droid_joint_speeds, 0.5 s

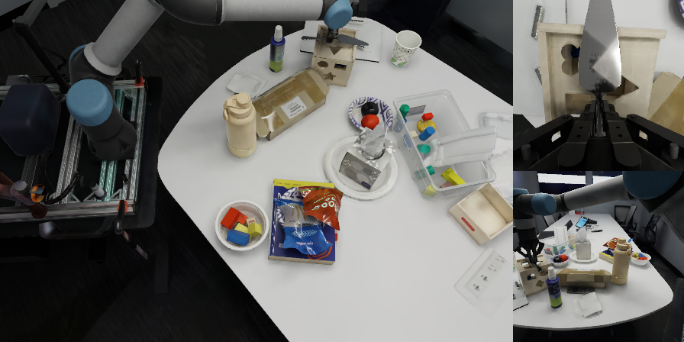R joints -168 -43 56 -101 -89 23, 733 300 162, -5 1 -100, -19 -98 0, 7. Camera 421 -687 1116, 3 46 -89, 100 -6 0

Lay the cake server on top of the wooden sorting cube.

[0.00, 0.00, 0.01, -0.01, 0.00, 0.00, 0.65]
